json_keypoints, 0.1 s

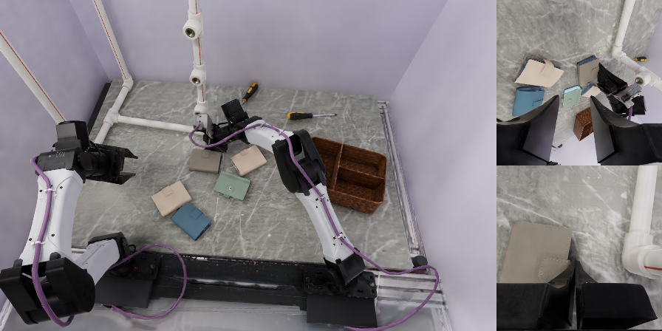R 420 130 19, -4 84 -55, 99 11 10, 0. L 236 300 181, 54 -6 -84, 83 -9 55, 44. Camera -180 -46 910, 52 2 -85, 7 -100 2
{"right": {"points": [424.1, 29.6, 84.6, 409.8, 128.9, 18.1, 429.6, 131.1, 20.1]}, "left": {"points": [171.0, 307.8, 281.3, 262.8, 297.7, 198.4, 209.9, 303.2, 163.5]}}

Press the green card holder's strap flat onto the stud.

{"right": {"points": [395.5, 32.9, 85.3, 381.6, 131.3, 17.2, 401.3, 133.4, 19.2]}, "left": {"points": [170.9, 307.8, 281.3, 262.8, 297.6, 198.4, 209.4, 303.2, 163.3]}}
